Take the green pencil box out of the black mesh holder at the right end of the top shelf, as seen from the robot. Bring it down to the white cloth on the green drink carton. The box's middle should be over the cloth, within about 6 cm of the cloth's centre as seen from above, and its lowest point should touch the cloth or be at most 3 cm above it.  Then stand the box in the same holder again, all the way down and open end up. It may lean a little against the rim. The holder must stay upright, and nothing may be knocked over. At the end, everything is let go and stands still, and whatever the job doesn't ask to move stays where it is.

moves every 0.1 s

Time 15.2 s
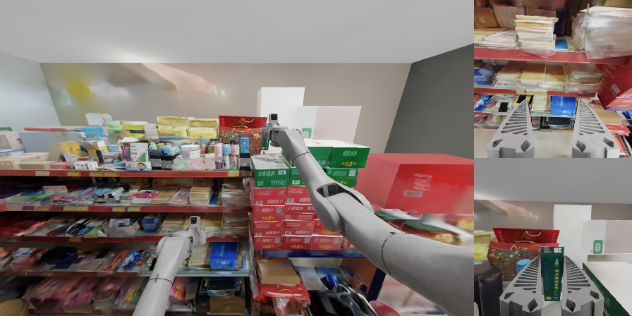C516 R551521479506500600600500494054e559564322 L450671414500563577600497503118e441612266 E500516

R506507503
R506509503
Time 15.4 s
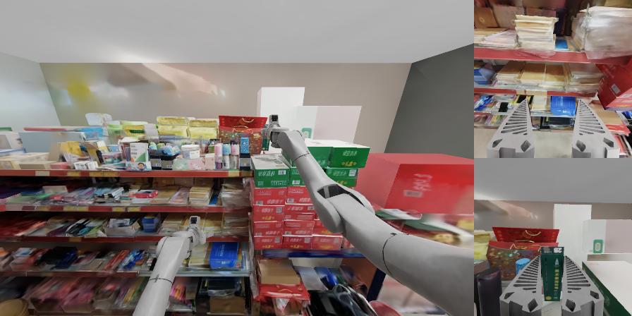C516 R551522479506500600600500494054e559564322 L450671414500563577600497503118e441612266 E500516

R506508503
R506507503
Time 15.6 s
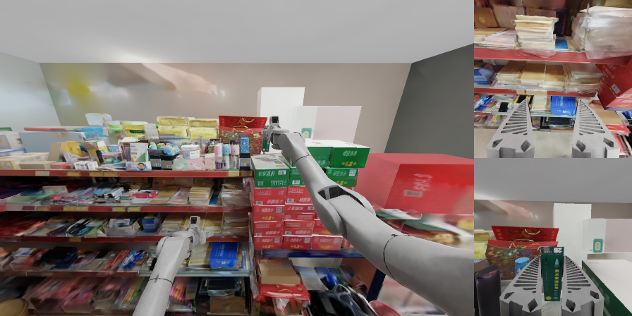C516 R552524480506500600600500494054e560565322 L450671414500563577600497503118e441612266 E500516

R506506503
R505506503
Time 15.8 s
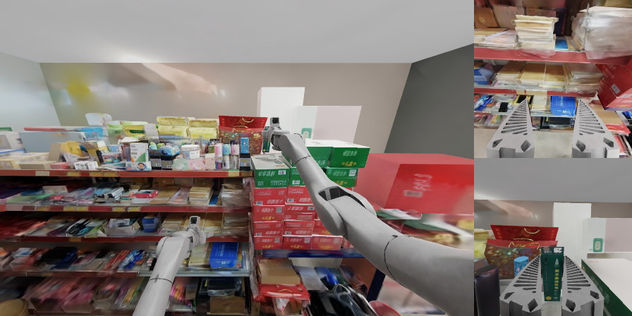C516 R553525480506500600600500494054e560566322 L450671414500563577600497503118e441612266 E500516

R505505502
R505504502
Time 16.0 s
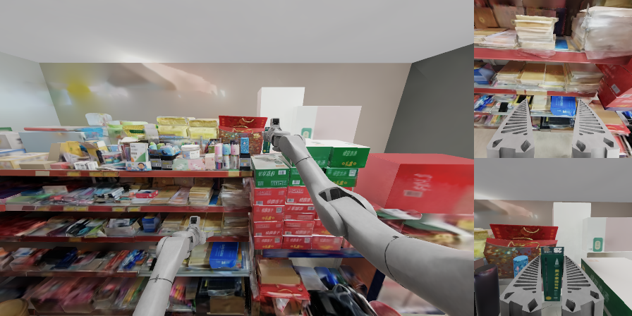C516 R554527480506500600600500494054e560566321 L450671414500563577600497503118e441612266 E500516

R505503502
R505503502
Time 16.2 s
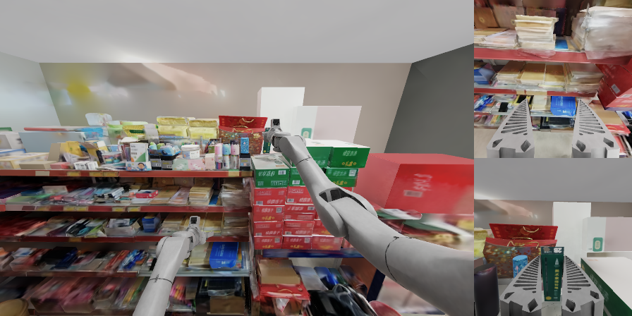C516 R554527480506500600600500494054e561567321 L450671414500563577600497503118e441612266 E500516

R504504502
R504504502
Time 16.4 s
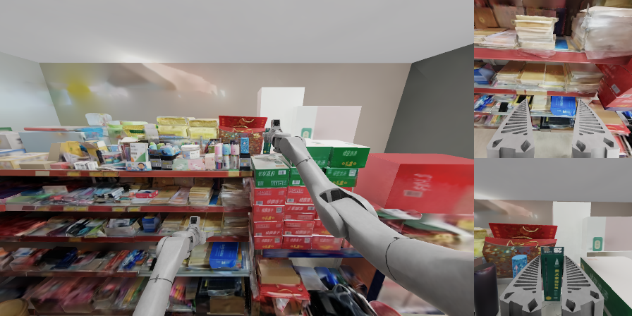C516 R555528481506500600600500494054e561567321 L450671414500563577600497503118e441612266 E500516

R504503502
R505503502
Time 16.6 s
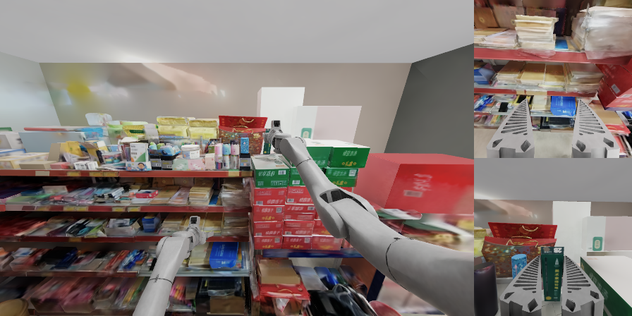C516 R555529481506500600600500494054e561567321 L450671414500563577600497503118e441612266 E500516

R505503502
R504504501
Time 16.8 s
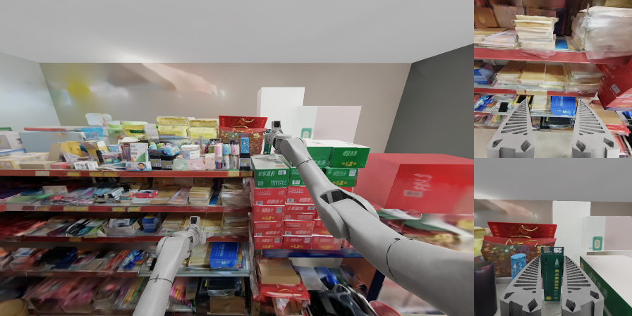C516 R556530481506500600600500494054e561568321 L450671414500563577600497503118e441612266 E500516

R504503501
R504502502
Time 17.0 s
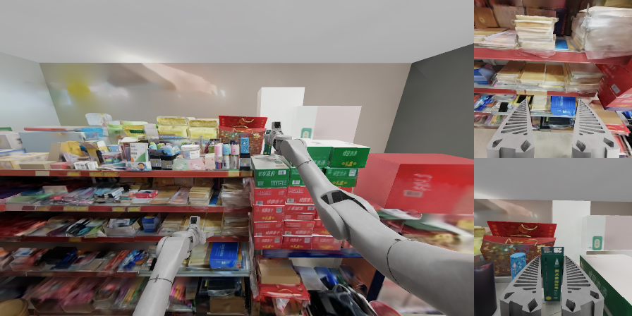C516 R556531481506500600600500494054e561568321 L450671414500563577600497503118e441612266 E500516

R503500501
R502500501
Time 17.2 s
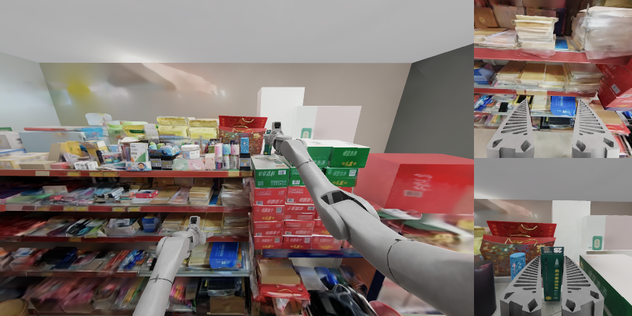C516 R556531482506500600600500494054e562568321 L450671414500563577600497503118e441612266 E500516

R502499501
R502498501
R501498500
R501498500
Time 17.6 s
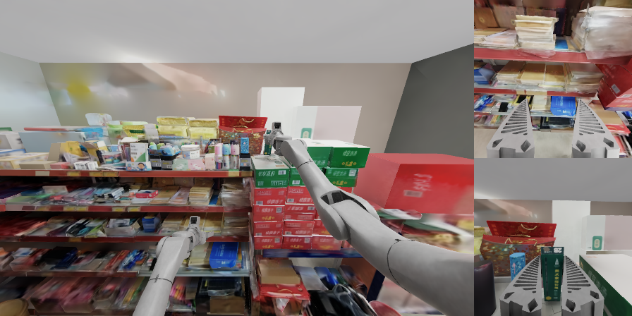C516 R557531482506500600600500494054e562568321 L450671414500563577600497503118e441612266 E500516

R501499500
R501500501
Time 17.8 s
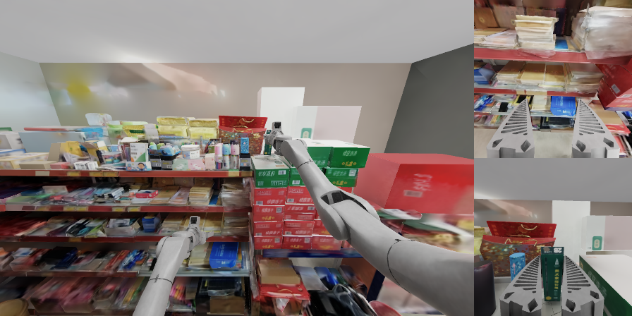C516 R557531482506500600600500494054e562568321 L450671414500563577600497503118e441612266 E500516

hold
hold
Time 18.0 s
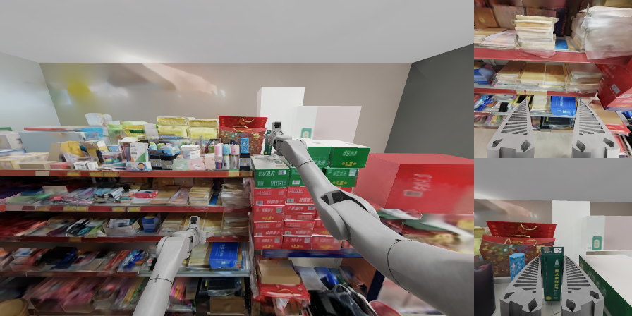C516 R557531482506500600600500494054e562568321 L450671414500563577600497503118e441612266 E500516

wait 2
R496489499
R491478497
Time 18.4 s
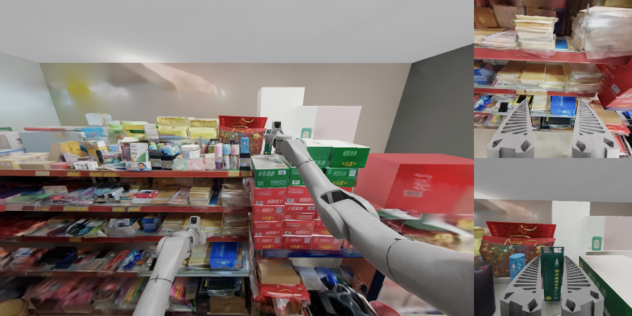C516 R557530481506500600600500494054e561568321 L450671414500563577600497503118e441612266 E500516

R481469492
R473467489
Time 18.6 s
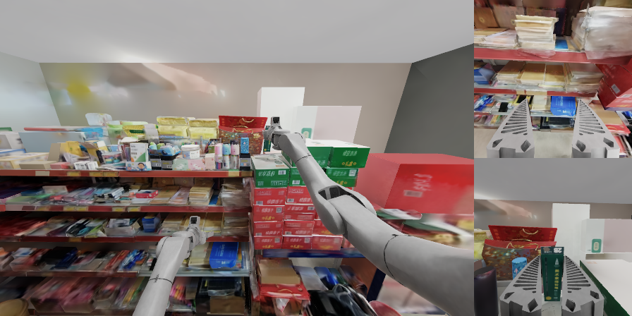C516 R553523480507500600600499493054e559565322 L450671414500563577600497503118e441612266 E500516

R474478490
R478490492
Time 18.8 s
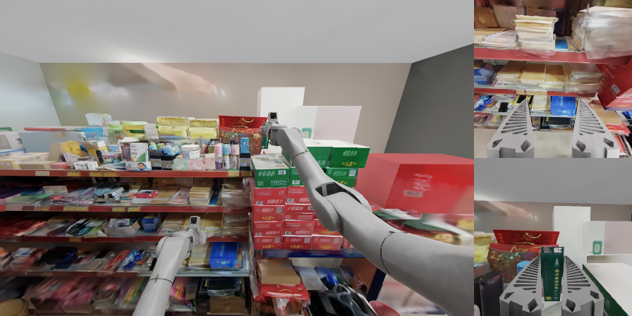C516 R549518478507499600600500493054e557563322 L450671414500563577600497503118e441612266 E500516

R481497493
R481499493
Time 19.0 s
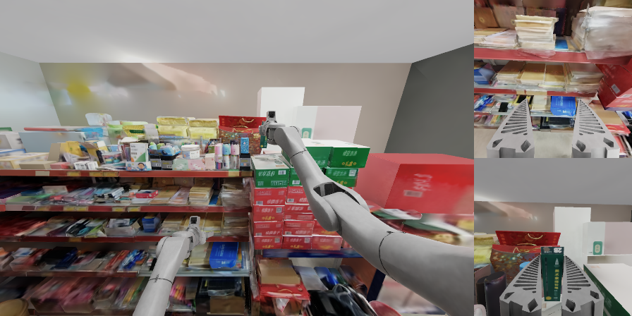C516 R547517476507499600600500493054e556563322 L450671414500563577600497503118e441612266 E500516

R481500493
R481501494
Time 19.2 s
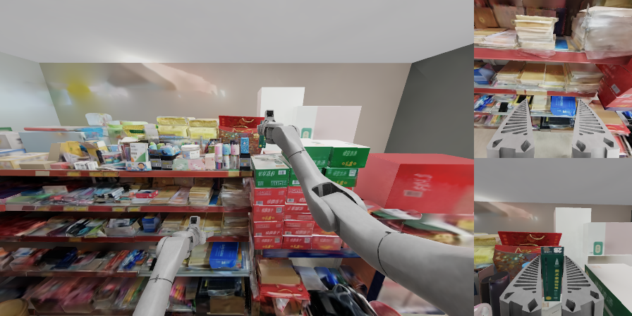C516 R544516475507499600600500493054e555563322 L450671414500563577600497503118e441612266 E500516

R481501494
R485502495
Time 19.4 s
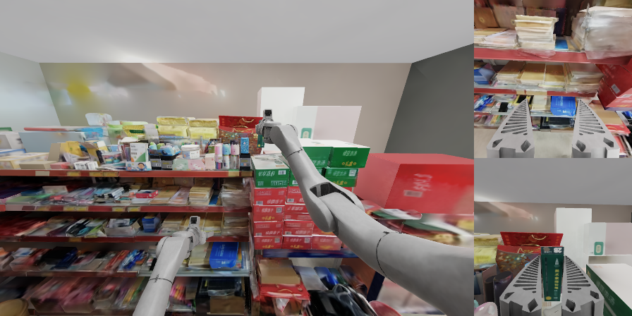C516 R542516474507499600600500493054e553563322 L450671414500563577600497503118e441612266 E500516

R484503495
R483504494
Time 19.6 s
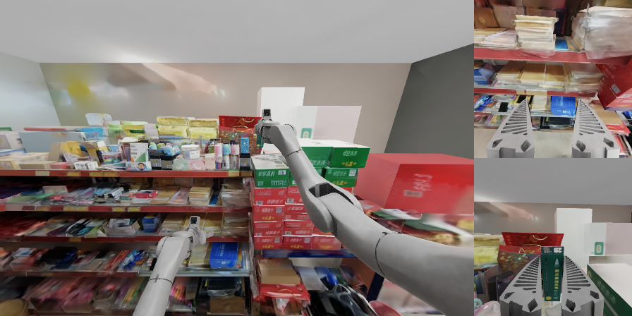C516 R541515473507499600600500493054e553564322 L450671414500563577600497503118e441612266 E500516

R481504493
R481504493
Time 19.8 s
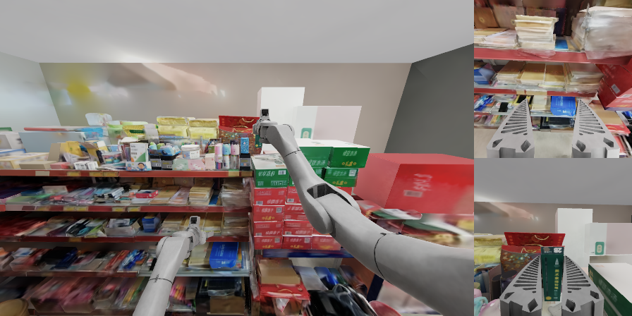C516 R537515471507499600600500493054e551564321 L450671414500563577600497503118e441612266 E500516

R481503492
R481503492
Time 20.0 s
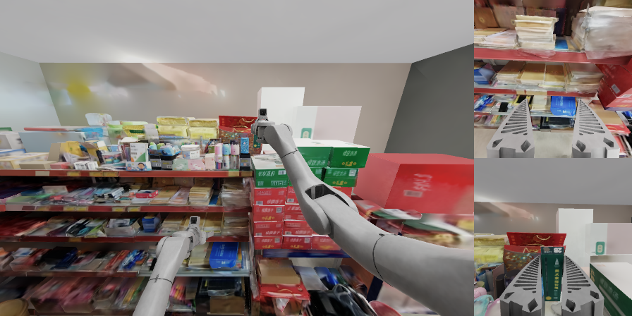C516 R535515470507499600600500493054e550564321 L450671414500563577600497503118e441612266 E500516

R481503493
R484504495
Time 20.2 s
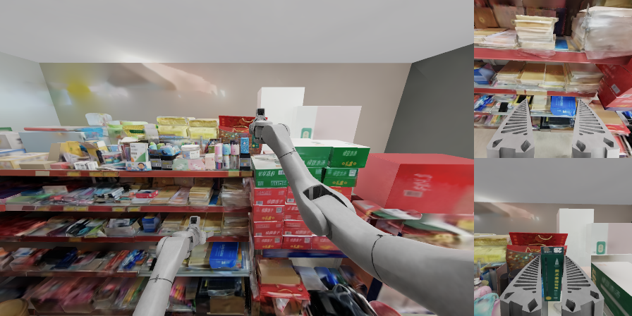C516 R532515468507499600600500493054e548565320 L450671414500563577600497503118e441612266 E500516

R485503494
R484503493
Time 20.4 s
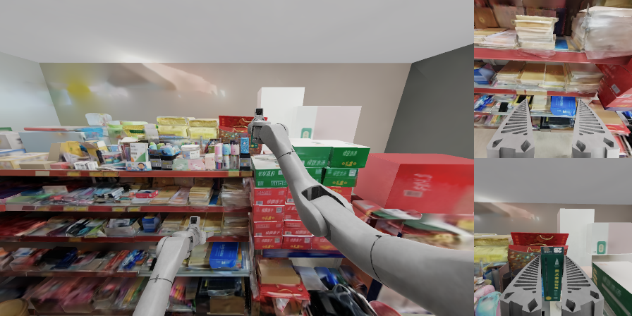C516 R530515467507499600600501493054e547565320 L450671414500563577600497503118e441612266 E500516

R483503493
R483503493
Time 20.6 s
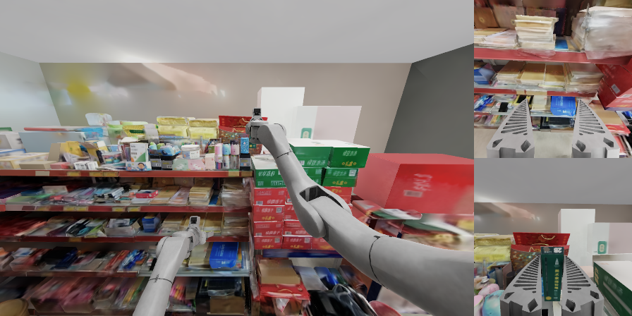C516 R527515466506499600600501494054e546565319 L450671414500563577600497503118e441612266 E500516

R483502493
R483502493
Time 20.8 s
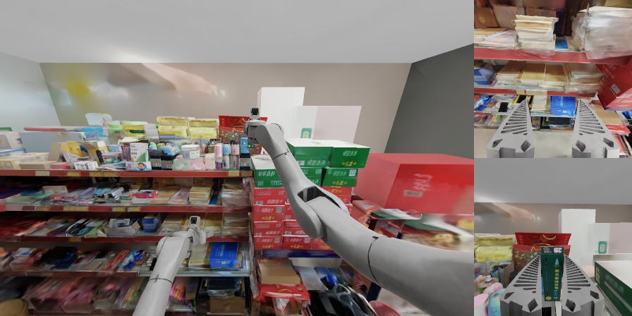C516 R524515465506499600600501494054e544565319 L450671414500563577600497503118e441612266 E500516

R484503492
R484505492
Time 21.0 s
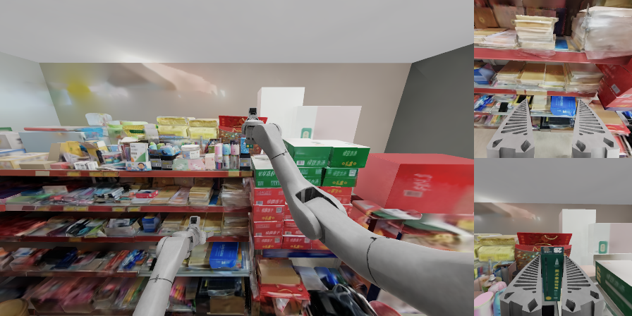C516 R522515463506499600600501494054e543566318 L450671414500563577600497503118e441612266 E500516

R483506493
R483505493
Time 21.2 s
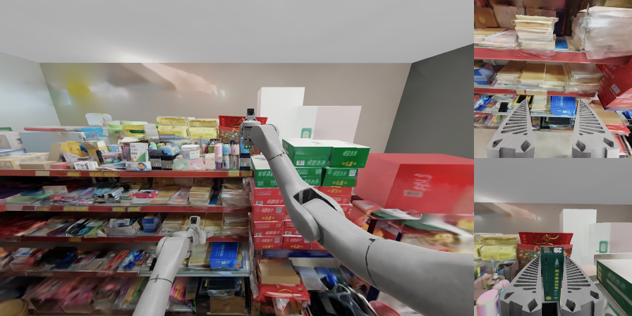C516 R519515462506499600600501494054e541566317 L450671414500563577600497503118e441612266 E500516

R487509494
R490514496
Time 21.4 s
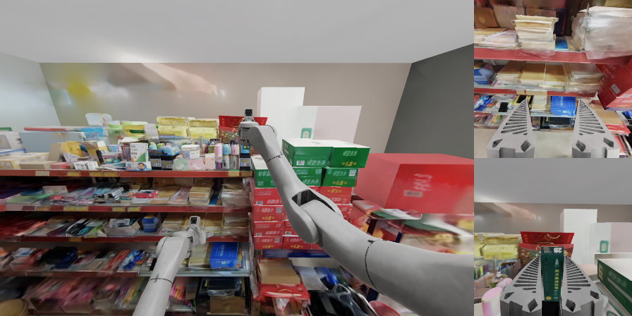C516 R517517461506499600600500494054e540567316 L450671414500563577600497503118e441612266 E500516

R492517497
R493513497
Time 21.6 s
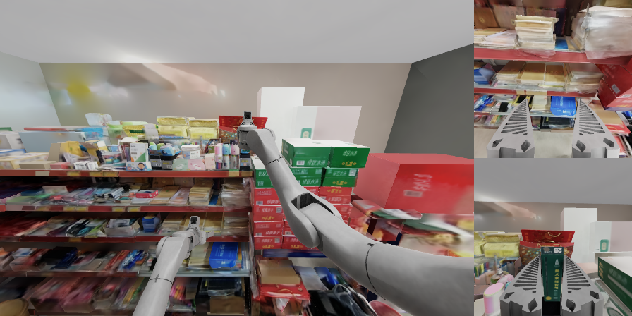C516 R516519460506500600600500494054e540569315 L450671414500563577600497503118e441612266 E500516

R495513499
R497515500
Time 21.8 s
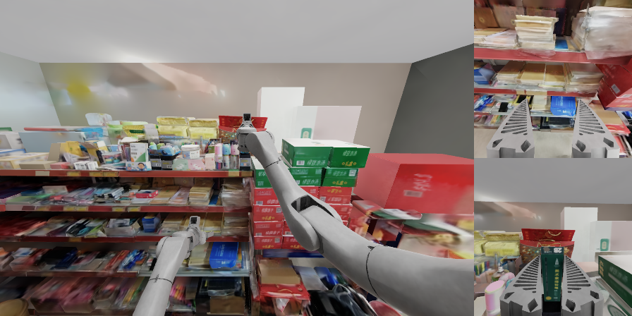C516 R516522460506500600600500494054e540571314 L450671414500563577600497503118e441612266 E500516

R498517500
R498517501
